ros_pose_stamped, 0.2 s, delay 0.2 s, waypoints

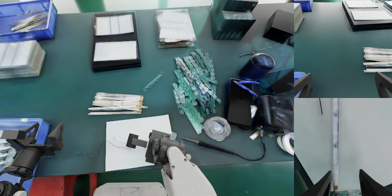R 392 -139 55, 16 14 -98, 96 -24 12, 39. L 451 234 134, 94 -3 -35, -3 -100 3, 89. Camera 333 -113 624, 42 0 -91, 0 -100 0
right_pose: {position: {x: 0.3917, y: -0.1390, z: 0.0553}, orientation: {x: -0.781, y: -0.615, z: -0.105, w: 0.007}}
right_gripper: {position: 0.0391}
left_pose: {position: {x: 0.4507, y: 0.2341, z: 0.1338}, orientation: {x: 0.821, y: -0.001, z: 0.570, w: 0.020}}
left_gripper: {position: 0.0892}

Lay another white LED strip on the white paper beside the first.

right_pose: {position: {x: 0.4336, y: -0.0979, z: 0.0670}, orientation: {x: -0.770, y: -0.628, z: -0.117, w: 0.002}}
right_gripper: {position: 0.0397}
left_pose: {position: {x: 0.4507, y: 0.2361, z: 0.1321}, orientation: {x: 0.821, y: -0.001, z: 0.570, w: 0.020}}
